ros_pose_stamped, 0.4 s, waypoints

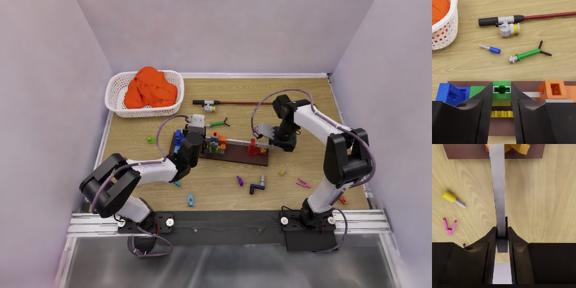R 284 -254 74, -1 3 -100, 99 -15 -2, 14. L 335 108 119, 96 -14 -26, -14 -99 -1, 24. Camera -183 49 938, 49 -1 -87, -1 -100 1
right_pose: {position: {x: 0.2836, y: -0.2540, z: 0.0740}, orientation: {x: -0.757, y: -0.653, z: -0.004, w: 0.014}}
right_gripper: {position: 0.0140}
left_pose: {position: {x: 0.3354, y: 0.1083, z: 0.1194}, orientation: {x: 0.791, y: -0.060, z: 0.608, w: 0.040}}
left_gripper: {position: 0.0239}

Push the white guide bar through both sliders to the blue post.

right_pose: {position: {x: 0.2859, y: -0.2380, z: 0.0740}, orientation: {x: -0.757, y: -0.653, z: -0.013, w: 0.015}}
right_gripper: {position: 0.0076}
left_pose: {position: {x: 0.3361, y: 0.1072, z: 0.1203}, orientation: {x: 0.792, y: -0.060, z: 0.606, w: 0.043}}
left_gripper: {position: 0.0000}
